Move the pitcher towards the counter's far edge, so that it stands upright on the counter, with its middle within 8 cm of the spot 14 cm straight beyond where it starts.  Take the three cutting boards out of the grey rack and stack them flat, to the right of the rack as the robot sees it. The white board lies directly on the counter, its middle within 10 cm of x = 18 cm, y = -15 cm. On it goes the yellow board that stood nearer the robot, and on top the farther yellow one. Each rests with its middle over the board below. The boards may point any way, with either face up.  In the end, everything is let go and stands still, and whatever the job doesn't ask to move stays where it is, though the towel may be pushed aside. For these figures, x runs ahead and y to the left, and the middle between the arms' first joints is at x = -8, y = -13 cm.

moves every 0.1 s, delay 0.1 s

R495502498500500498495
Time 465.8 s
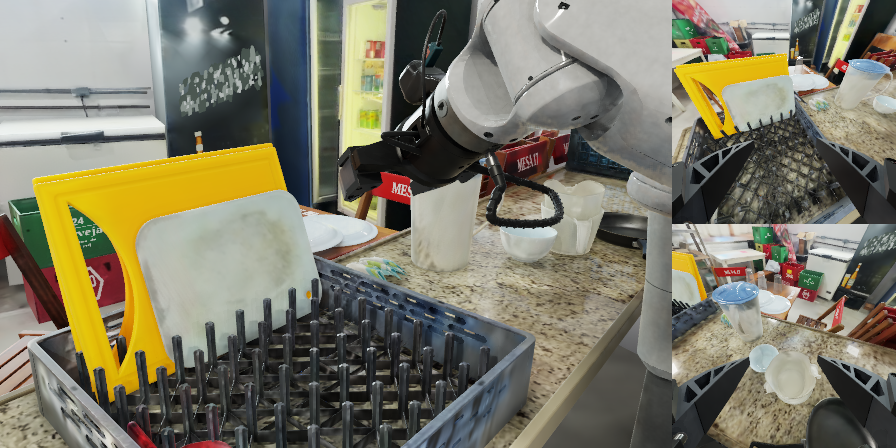C518 R648536543425558531535496594089e734530464 L511536392465558574590499543090e600529313

R489503496499499497495
R475507490498498493488e500479514
R465511487497498489490e498473525
R455515482496496486495
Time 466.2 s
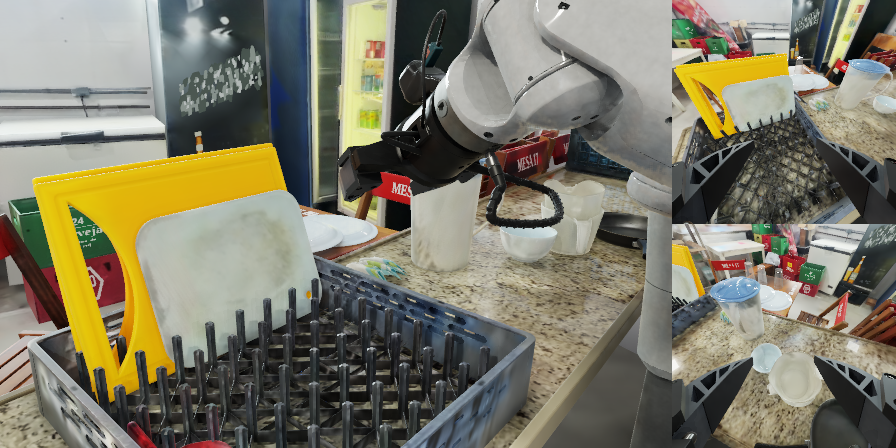C518 R639539540431566528534496594076e733521470 L511536392465558574590499543090e600529313

R448515480496495485500
R446515478495495484500e473426543
R447516478494495483500e460427546
R446516479494495483500
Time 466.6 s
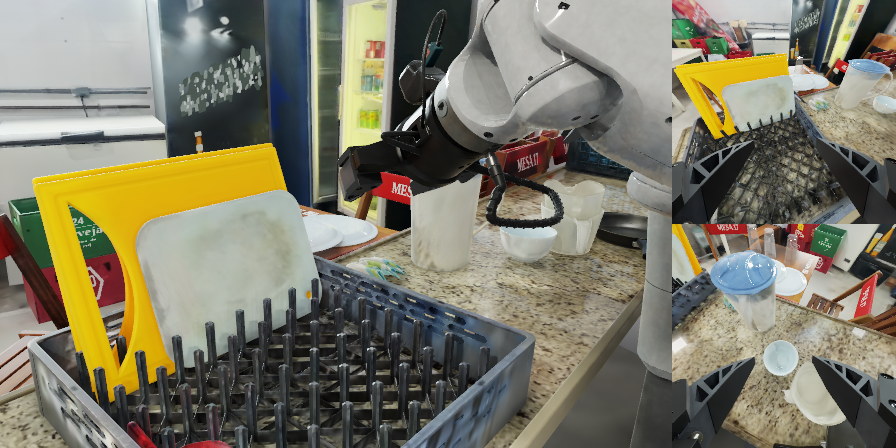C518 R619545532445581520529497596076e722499486 L511536392465558574590499543090e600529313

R444515479494496484500e432437545
R447512479494496486500e424432524
R451511482495496486500e417433507
R468508490498497489500
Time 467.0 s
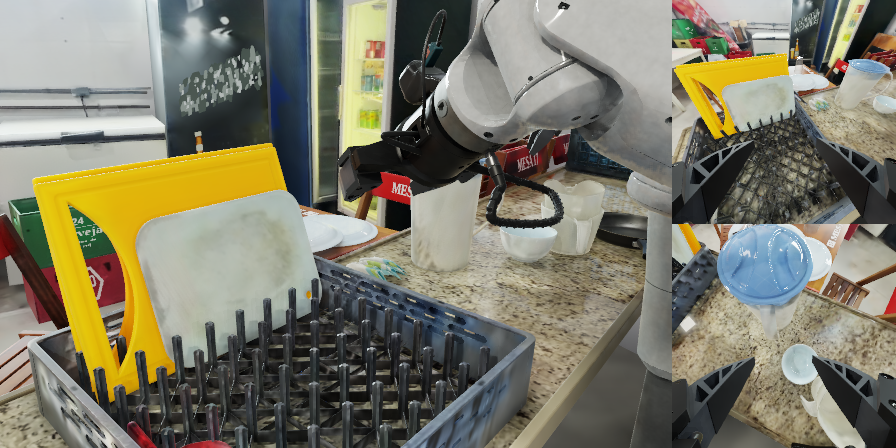C518 R598550524462592509524501597076e700477498 L511536392465558574590499543090e600529313

R482504496500499494500
R492501498
R498500500e491491493
Re495493493
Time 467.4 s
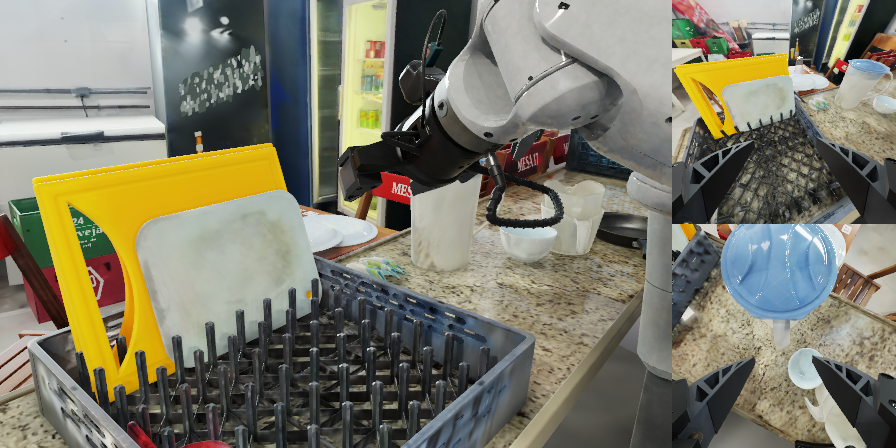C518 R593551523466594507523501597076e687468497 L511536392465558574590499543090e600529313

hold
hold
hold
R497505501
R495512501
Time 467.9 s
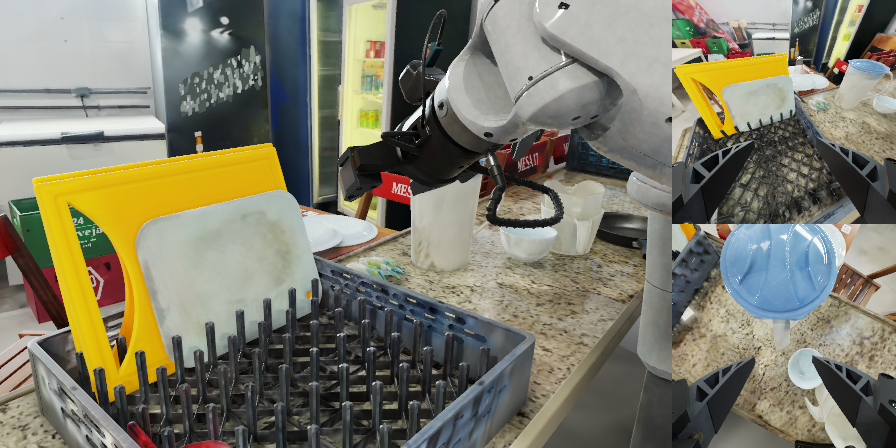C518 R593551523466594508523500597076e684467496 L511536392465558574590499543090e600529313

R491525501499500499491e475491499
R488535500499500499491e467490501
R491537502500500498483
R492533501500500498487
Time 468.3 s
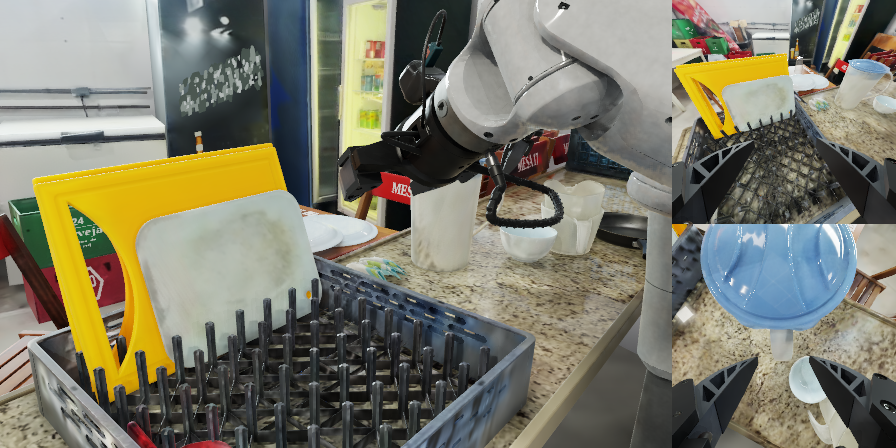C518 R588563524466594508524500597062e676465498 L511536392465558574590499543090e600529313

R493525500500500499484
R495518500499500500490
R498509500499500500460
R499503500500500499460
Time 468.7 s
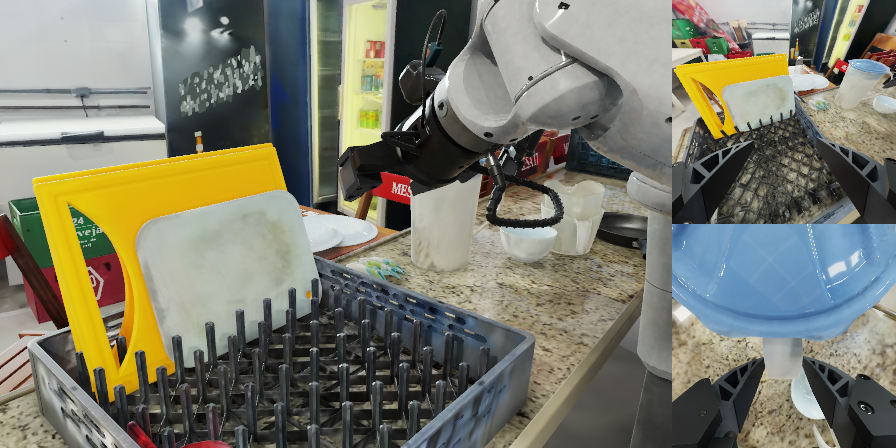C518 R586571524467594508524500597032e671466501 L511536392465558574590499543090e600529313

R499500500500500500468
R500500500500500500475
R500501500500500500475
R500501500500500500475
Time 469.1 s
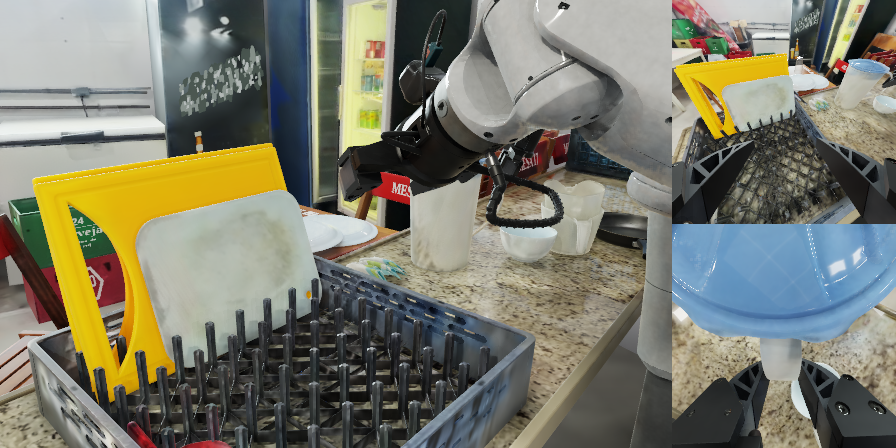C518 R586571525467594508524500597026e670467502 L511536392465558574590499543090e600529313

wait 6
R499500503500499500490
R498500506500498500490
R496500515500495500490
R493500523500493500490
R490500532500492500490
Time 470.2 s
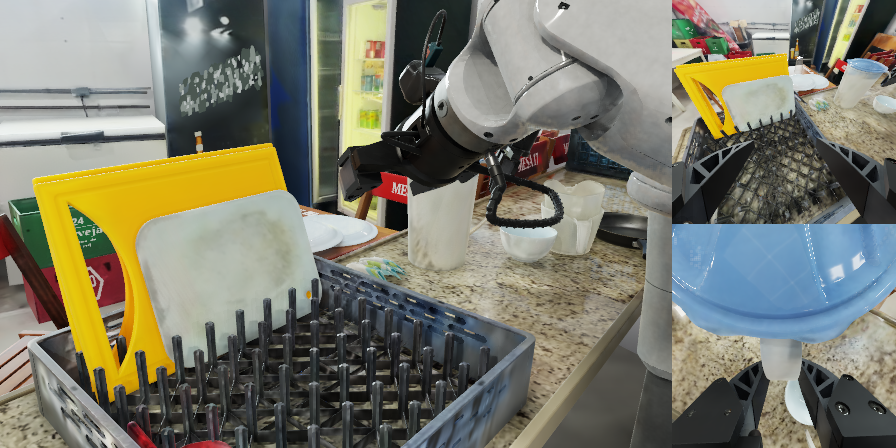C518 R584571530466594505516500599026e668469505 L511536392465558574590499543090e600529313

R488500537500491500490
R487500539500491500490
R487500539500490500490
R488500534500491500490
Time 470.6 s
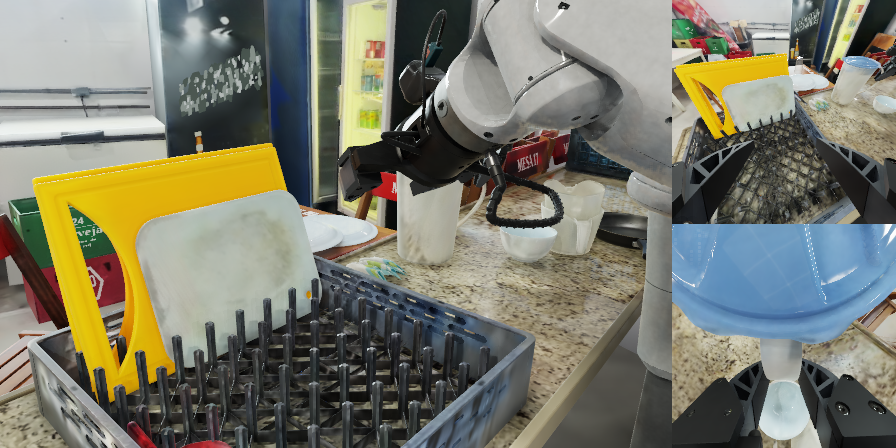C518 R579571544466594499500501600026e663474511 L511536392465558574590499543090e600529313

R489500529501494500490
R493500520501496500490
R496500514
R498499507500499500529
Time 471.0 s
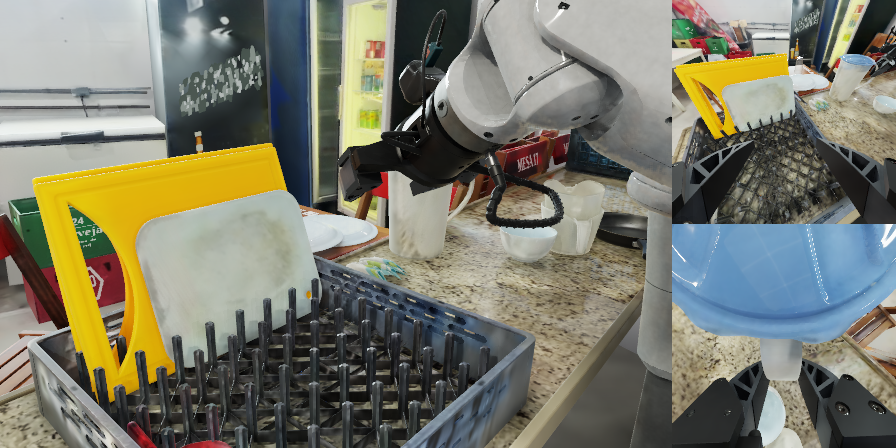C518 R576571552466594497493501600026e657478514 L511536392465558574590499543090e600529313

R499499503500499500529
R500500501500500500522
hold
hold
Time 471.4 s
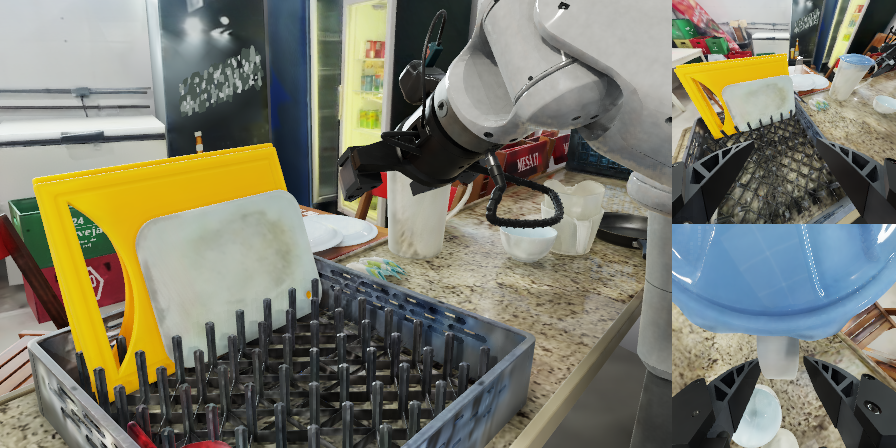C518 R576571553466594497492500600053e657478515 L511536392465558574590499543090e600529313

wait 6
R502494500
R504488500
R509475501
R513465501
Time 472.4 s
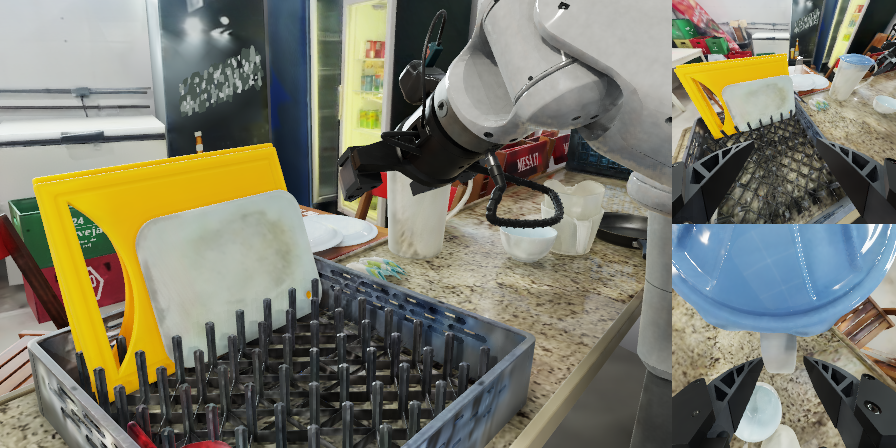C518 R578566553467594497492501600053e659476513 L511536392465558574590499543090e600529313

R511458501500500501506
R509457499499500501506
R491460486495500501494
R474463474491500502491
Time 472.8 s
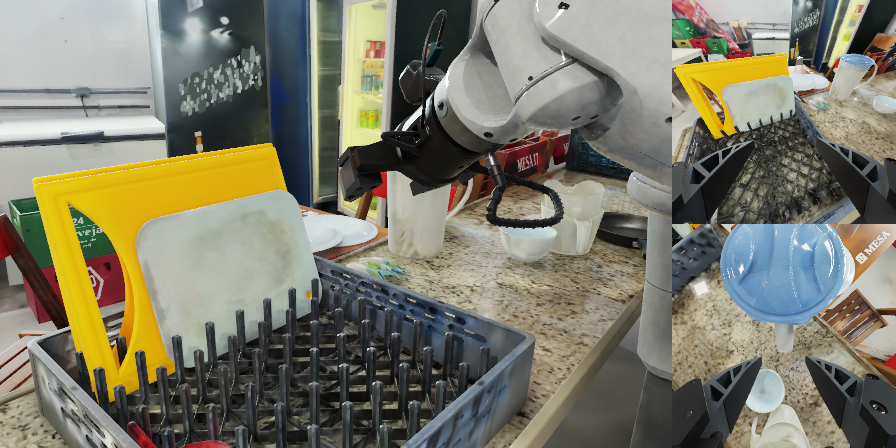C518 R580549551466594493493505600055e661472509 L511536392465558574590499543090e600529313

R462469466490499503495
R458474465490499503500
R454484463491497504500
R452490464492496506500e468501493
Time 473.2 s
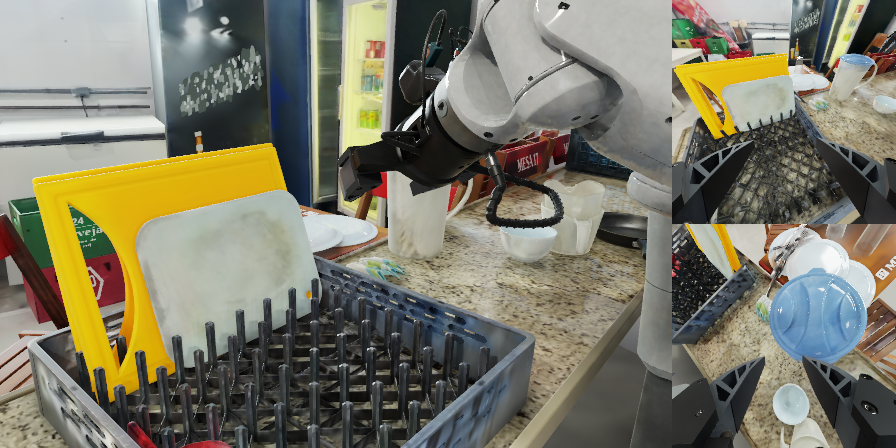C518 R563538536461589478490520597050e651471506 L511536392465558574590499543090e600529313

R452499464493495507500e469504494
R452505466494494507500
R451511465494494508500
R450513466496494509500
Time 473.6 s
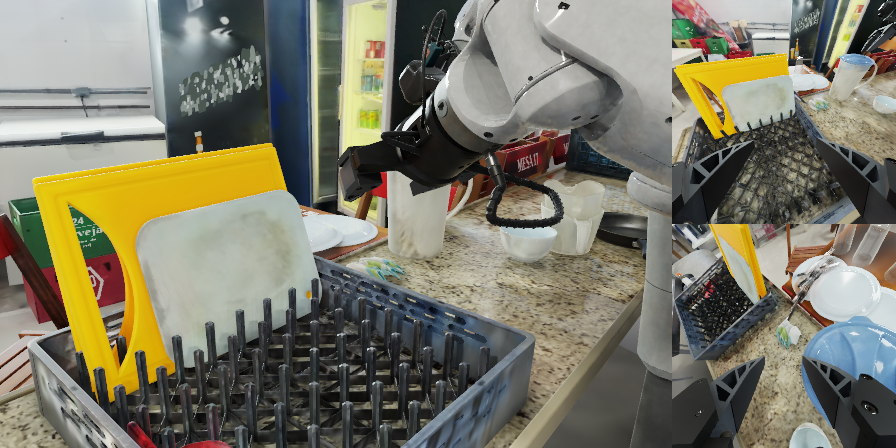C518 R542539521453581466481528594050e640474506 L511536392465558574590499543090e600529313

R452516466497494509500
R452519466497494509500
R452521467497494510500
R452522467497495510500
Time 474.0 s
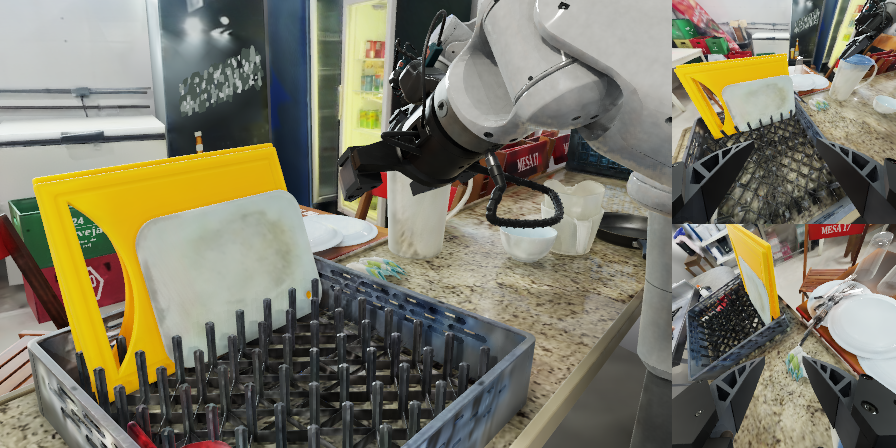C518 R522546508445572459469528591050e628482506 L511536392465558574590499543090e600529313

R454523468497495510500e467525493
R454523469498494510500
R458524473499495509486
R459522473499496509486
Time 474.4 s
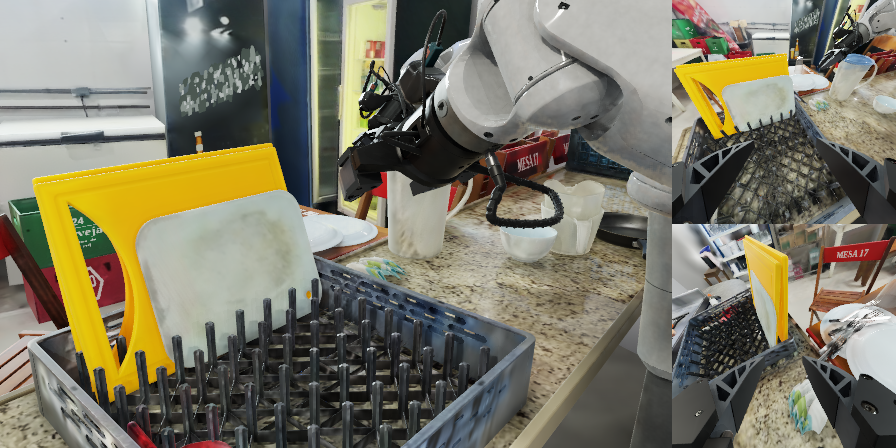C518 R503556496438562452458525587043e615493503 L511536392465558574590499543090e600529313

R462519475499497509492
R464517476499497508500
R475512483499498506500
R484508488499498504500
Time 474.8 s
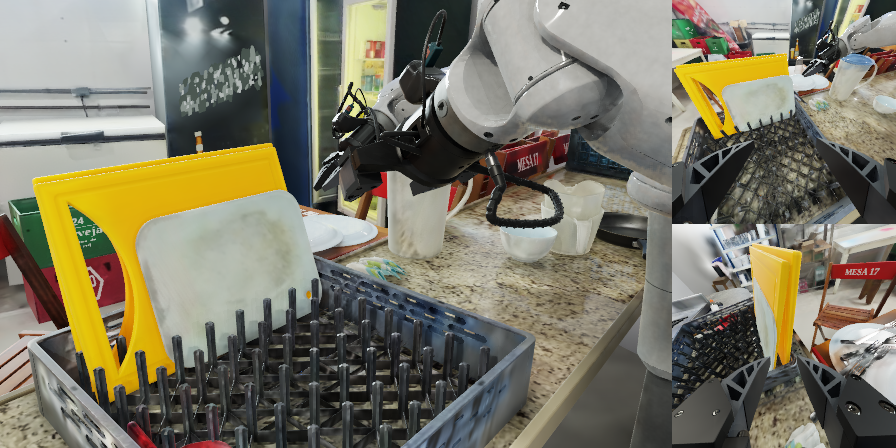C518 R490562488434555449453522585036e606504500 L511536392465558574590499543090e600529313

R493503496
R498501498
hold
hold
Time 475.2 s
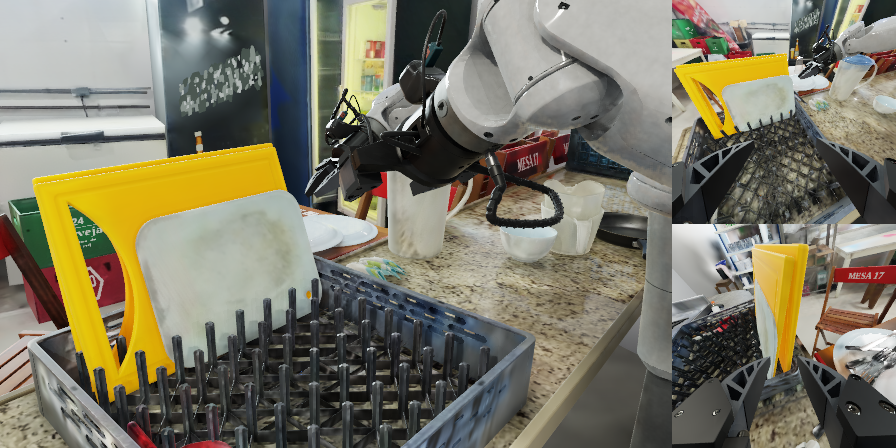C518 R488564486433553448452521585036e603509498 L511536392465558574590499543090e600529313

R497502495
R495504490501500500500
R492509482502500499500
R489512476503500498500
R490511478
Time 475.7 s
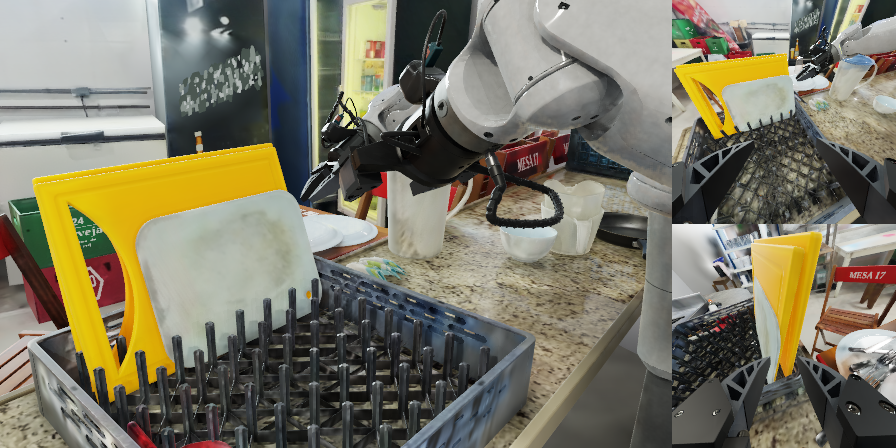C518 R484567480434556450452519586036e602510495 L511536392465558574590499543090e600529313

R492508483
R494506489
R496505488501499501500
R503500488502498503495
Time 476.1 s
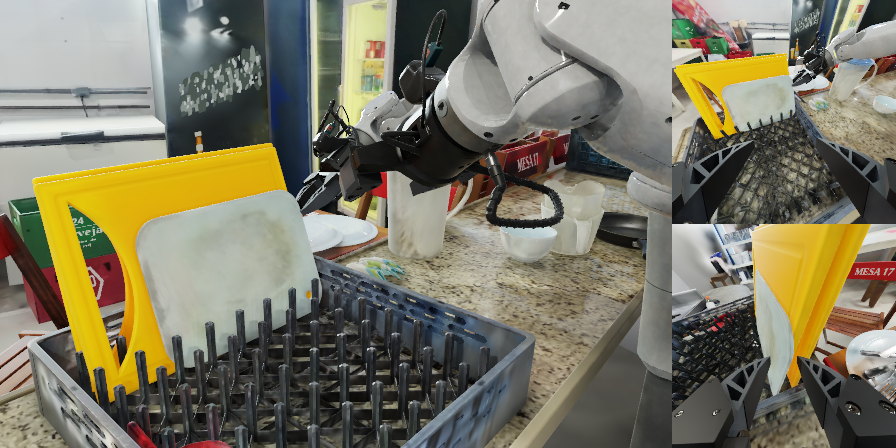C518 R482569475433556451452518586036e600511492 L511536392465558574590499543090e600529313

R510497487503497505495
R509494485503493505493
R506495481502490505495
R500497478501489505493
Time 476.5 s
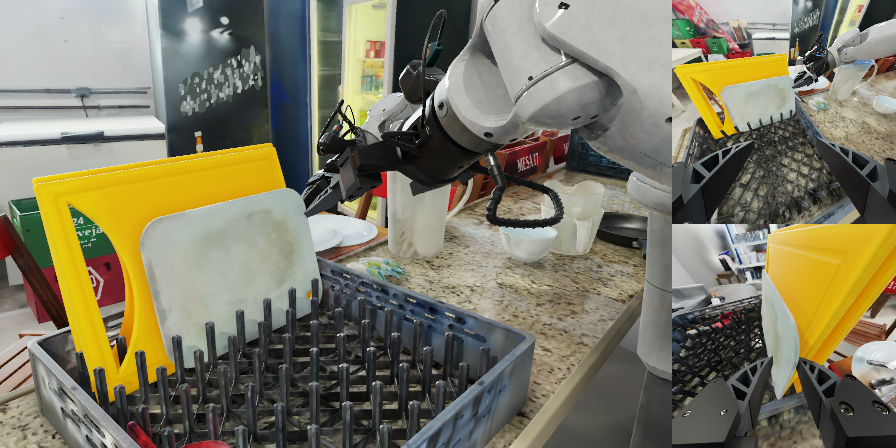C518 R484567468434553447443510581027e600508492 L511536392465558574590499543090e600529313

R498499476501488504495
R494500476502489504493
R492499477502491504495
R493500481501493503495
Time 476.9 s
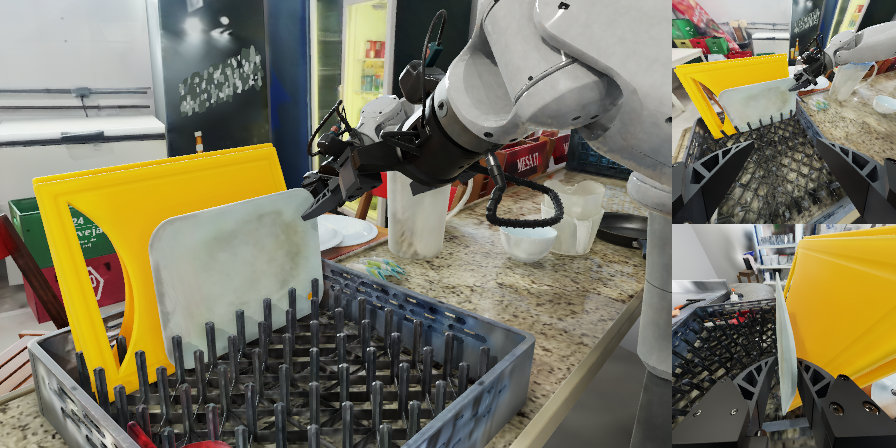C518 R483567459440550438430506571019e597514488 L511536392465558574590499543090e600529313

R494500485501495502500
R496501493501498501482
R499500497501499500483
hold
